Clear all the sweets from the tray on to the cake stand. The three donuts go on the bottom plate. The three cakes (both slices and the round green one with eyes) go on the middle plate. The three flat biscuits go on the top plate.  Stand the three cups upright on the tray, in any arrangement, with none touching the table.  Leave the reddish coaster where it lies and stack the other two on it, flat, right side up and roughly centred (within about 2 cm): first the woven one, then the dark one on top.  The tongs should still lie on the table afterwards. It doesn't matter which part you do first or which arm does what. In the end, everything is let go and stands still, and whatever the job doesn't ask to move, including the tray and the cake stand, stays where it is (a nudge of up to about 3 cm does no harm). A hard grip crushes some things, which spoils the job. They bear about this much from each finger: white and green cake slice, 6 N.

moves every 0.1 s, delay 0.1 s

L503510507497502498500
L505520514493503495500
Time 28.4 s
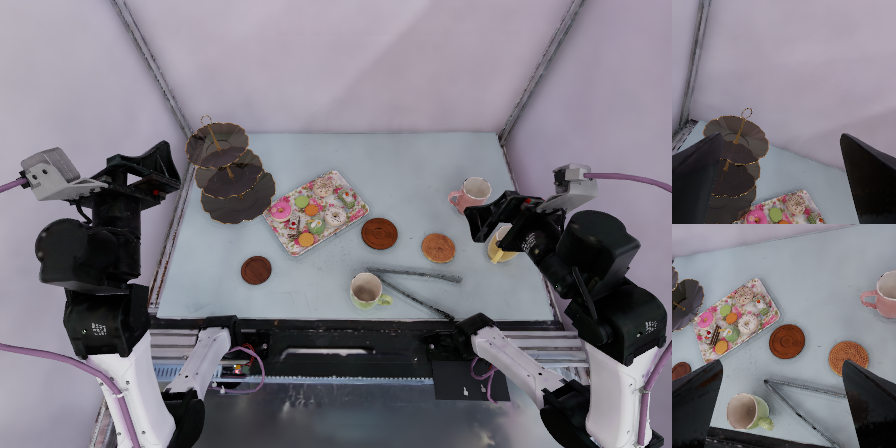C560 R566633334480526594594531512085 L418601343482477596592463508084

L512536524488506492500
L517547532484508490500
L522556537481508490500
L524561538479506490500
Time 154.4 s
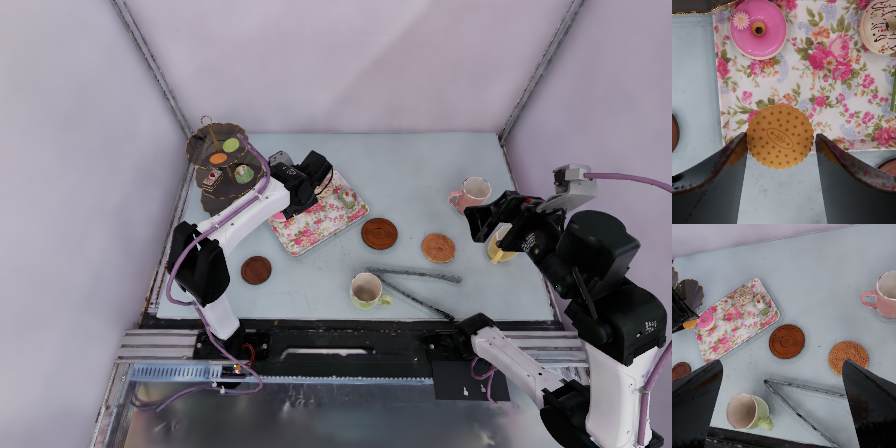C560 R566633334480526594595531512085 L463699383470579554584495554047

L457427504504515501500
L455429502504516501500
L453431501505518501500
L452432500505519501500
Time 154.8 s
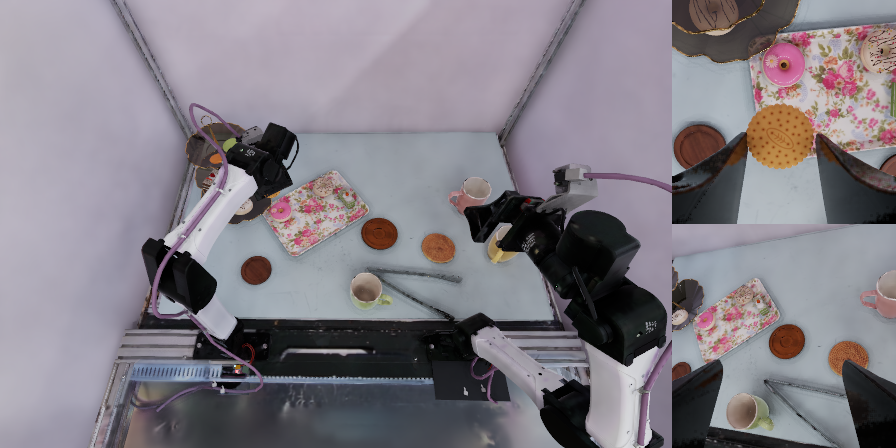C560 R566633334480526594595531512085 L449682385474578557589495546047

L450436502506523501500
L450439504507526501500
L456450508509528500500
L464457511510529500500
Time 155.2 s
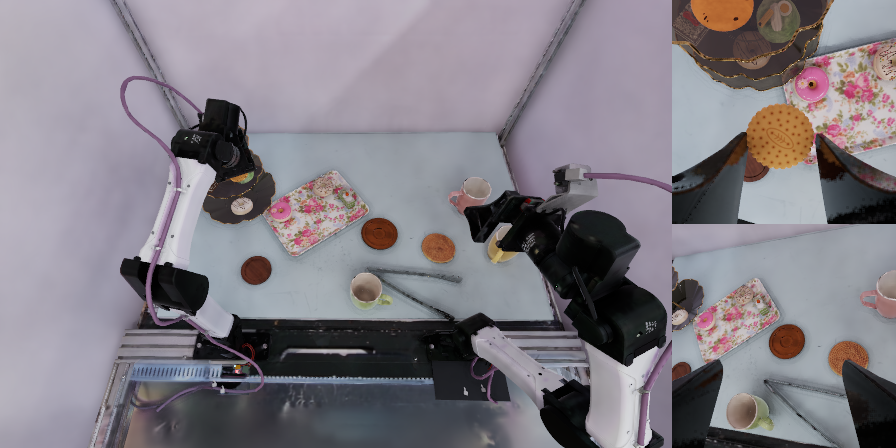C560 R566633334480526594595531512085 L430667387482577561594495534047

L477464513511528500500
L481467520513528500500
L479472527515528500500
L482478529514524500500
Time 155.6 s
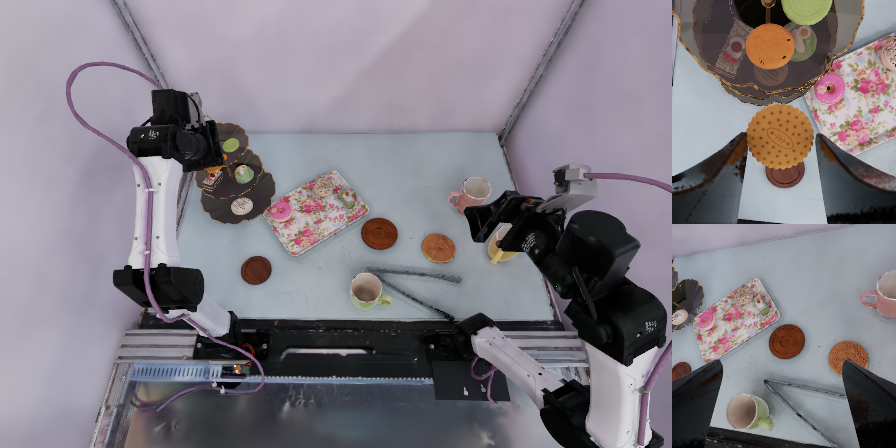C560 R566633334480526594595531512085 L418661389495575566599494514047

L479480533516524501500
L480477535519524501500
L481473534521523501500
L481474532521520502500
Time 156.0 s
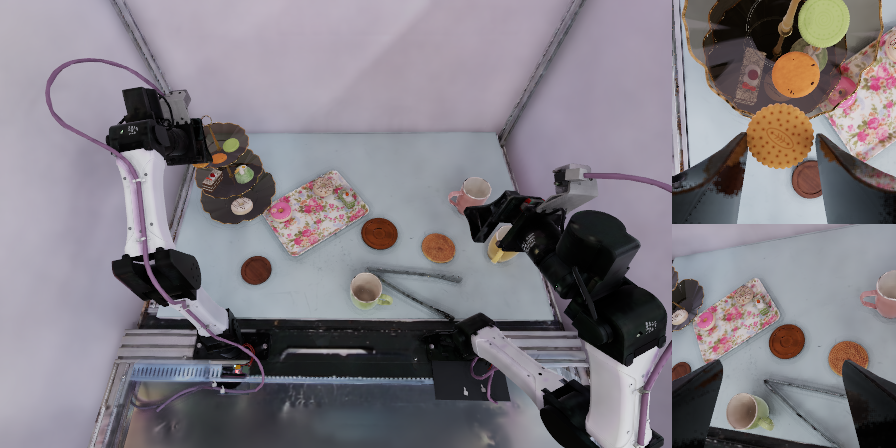C560 R566633334480526594595531512085 L408664395508573568600492497047

L485475529521518503500
L490475527520516503500
L491475524518514503500
L495478521515511502500
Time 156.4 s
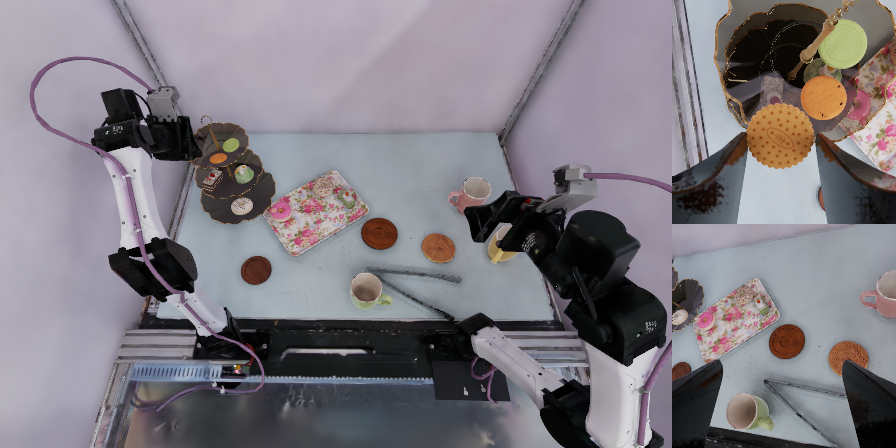C560 R566633334480526594595531512085 L402663400516566573599493485047

L497481519514509501500
L498480518514508501500
L498479517514507502500
L498483516512506502500
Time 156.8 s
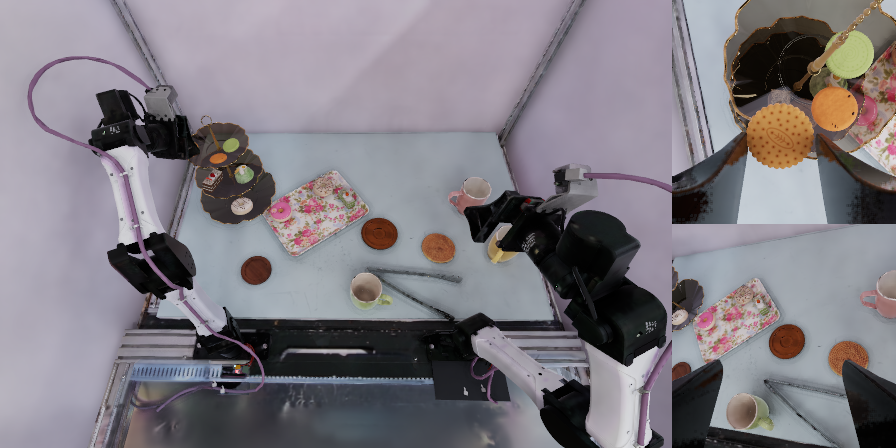C560 R566633334480526594595531512085 L400664403520563575598494479047

L498487516511506501500
L498490515510506500500
L498491513509505500500
L500489511508504500500
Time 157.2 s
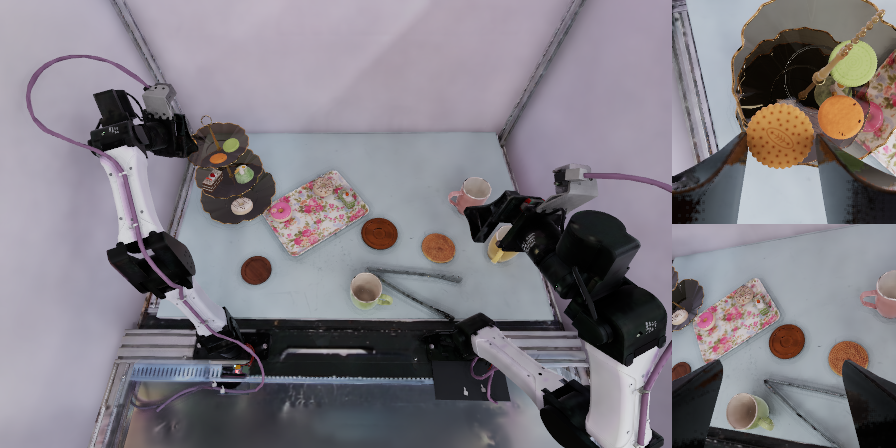C560 R566633334480526594595531512085 L399663405521560577597496476047

L501487510508504500500
L502485509508504500500
L502486509507504500500
L502486509507504500500
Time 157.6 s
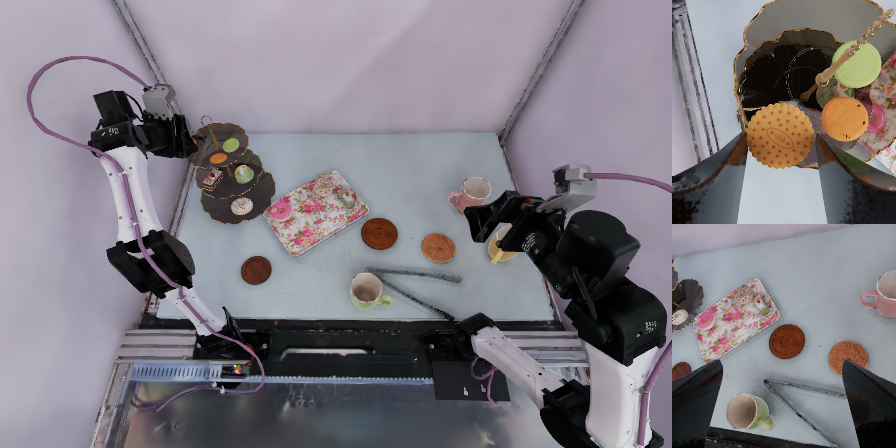C560 R566633334480526594595531512085 L398664406522560577597496476047

L502485508507503500500
L502484508508503500500
L502482507508503500500
L502482507508503500500
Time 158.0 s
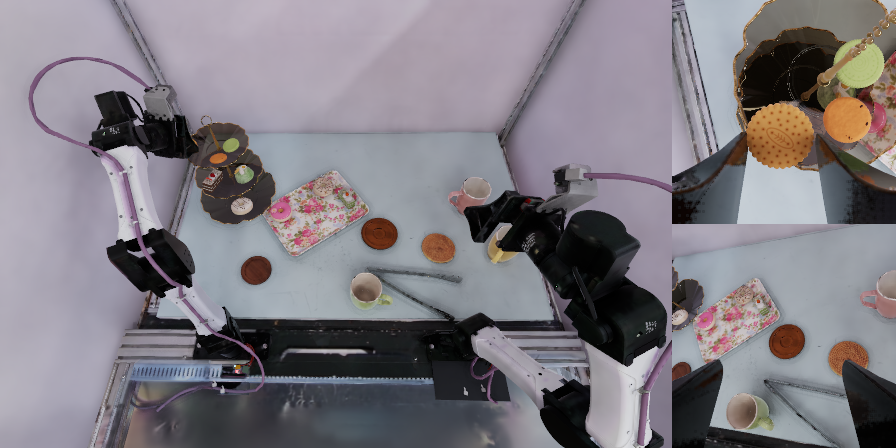C560 R566633334480526594595531512085 L398665406522560577597496475047

L502482507508503500500
L502482507508503500500
L502482507508503500500
L502483506508503501500
L501485505506502501500
L500487503505501501500
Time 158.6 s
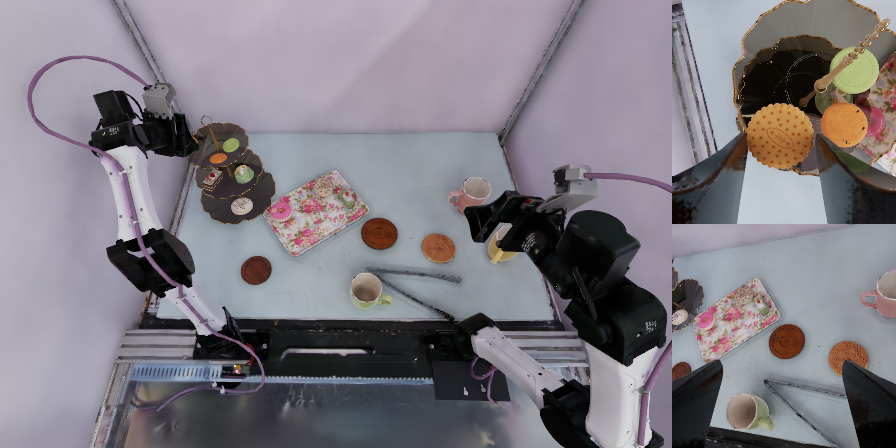C560 R566633334480526594595531512085 L399664408524558578596496473047

L500489501504501501500
L500490501503500501500
L500491501503500501500
L500491500
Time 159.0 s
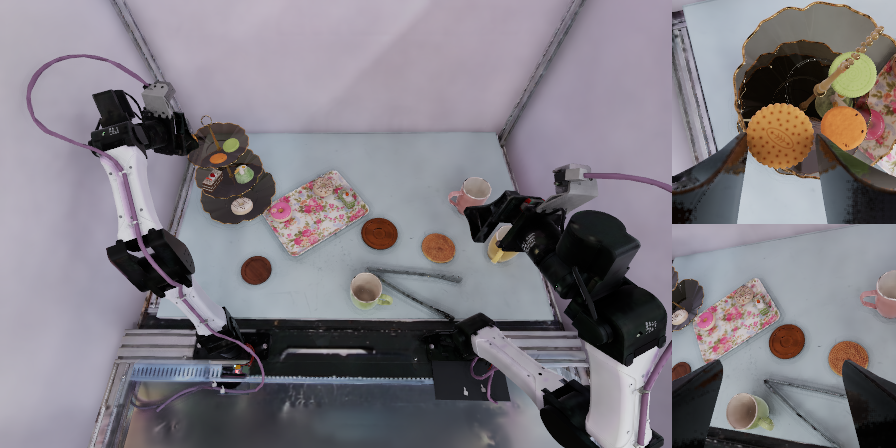C560 R566633334480526594595531512085 L399663408524556579596497473047

L500491500
L500492500
L500492500
L500492500
L500492500
L501497504
L502503507
L503510510
L504519512
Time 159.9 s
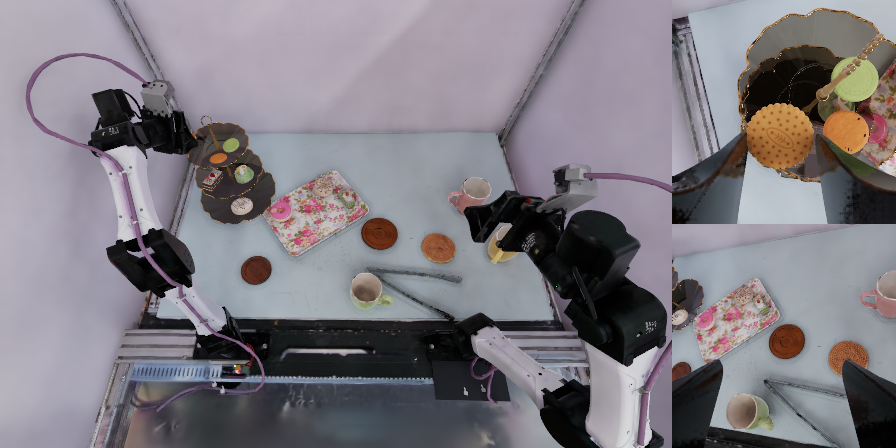C560 R566633334480526594595531512085 L398662409524555580596498473047

L504523509
L505521508
L504515506
L503510503
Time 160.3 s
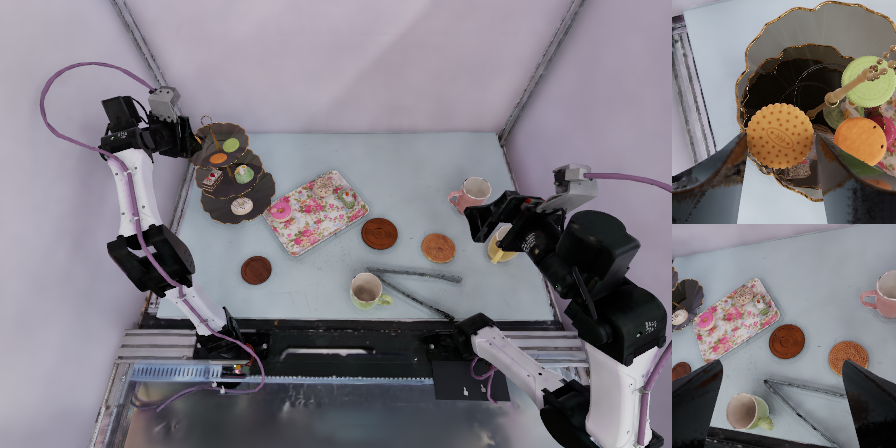C560 R566633334480526594595531512085 L398669412525555580596498472047

L502503502501498500514
L503500500500498500512
L503499499500498500509
L504500498
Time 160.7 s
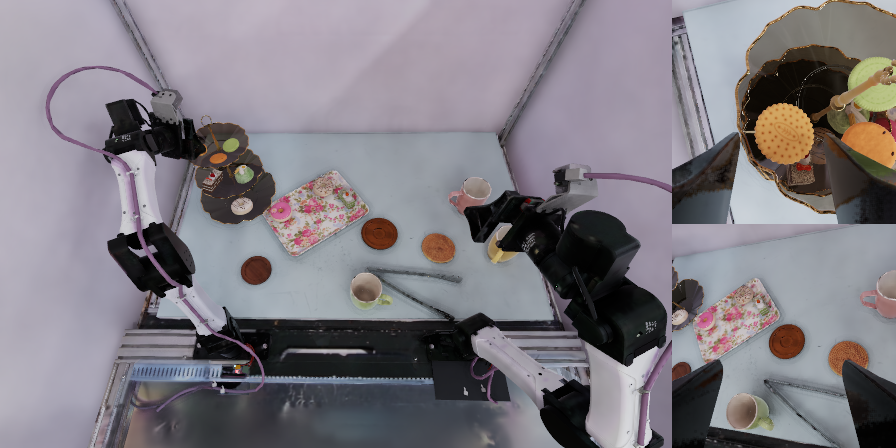C560 R566633334480526594595531512085 L398671413524555580596498472059

L504500498
L504500497
L503494498500498500500
L503488499502498501500
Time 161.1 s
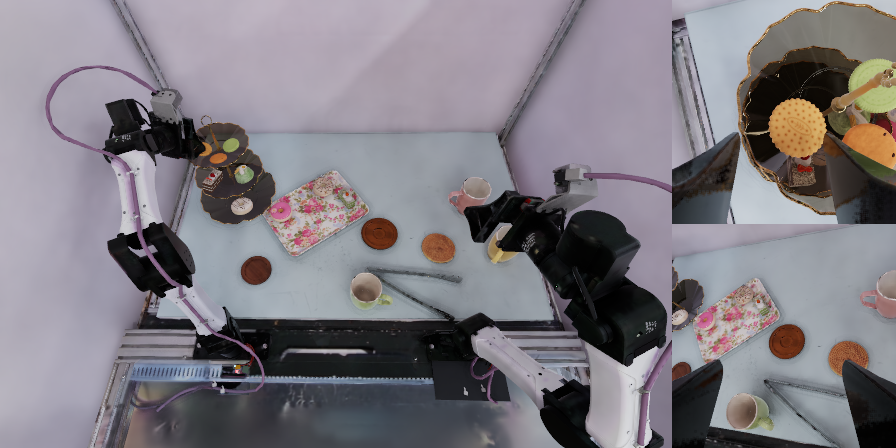C560 R566633334480526594595531512085 L398671413524554581596499472059

L502477494
L501466489
L515459481497496499500
L530461473492494497500
L550480467484490494500
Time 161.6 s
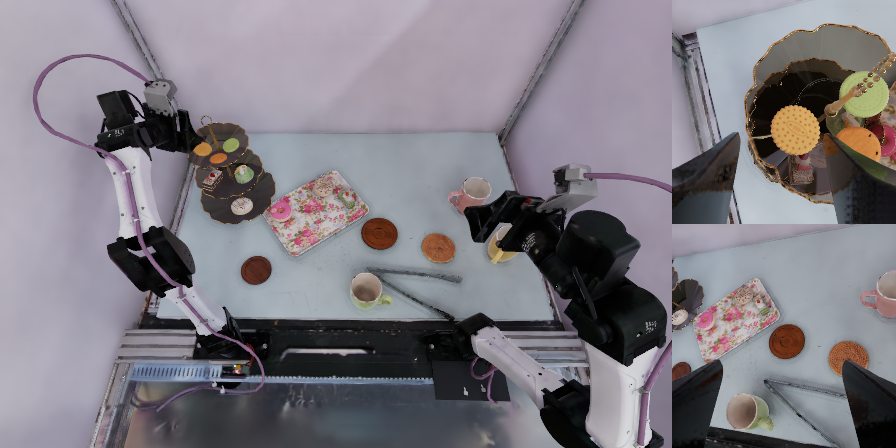C560 R566633334480526594595531512085 L399661412523551583596501472059

L566497464478487493500
L570510460476482493495
L566512458477478496495
L558515459479473499494
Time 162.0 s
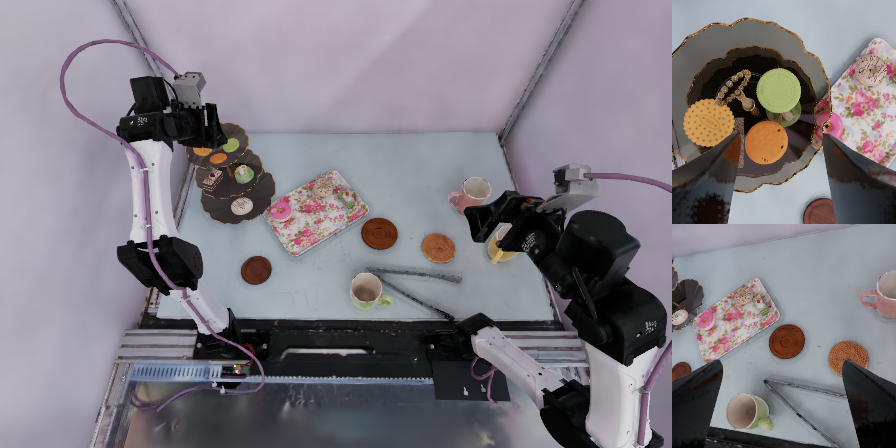C560 R566633334480526594595531512085 L421659407523563574597492477056

L553520461481471501494
L549530468483468504494
L546538475485467506495
L543544484489467508500
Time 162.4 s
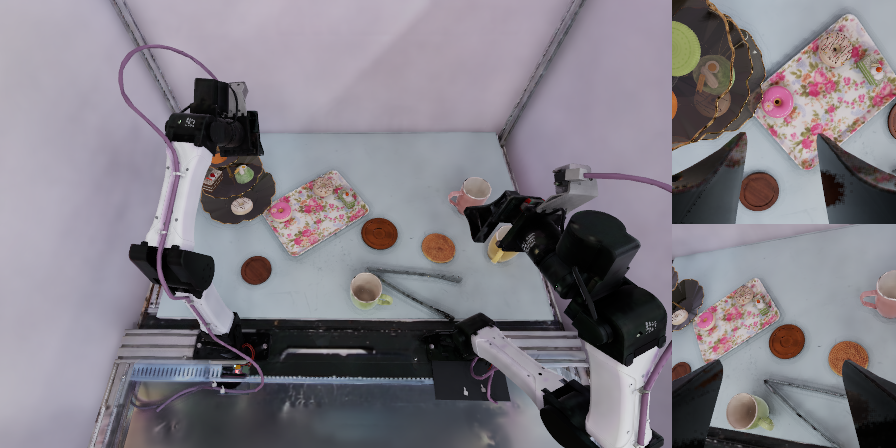C560 R566633334480526594595531512085 L444663398512574566599490493048

L540548494493467510500
L539555504497469512500
L539556509501471513500
L539551512507474513500
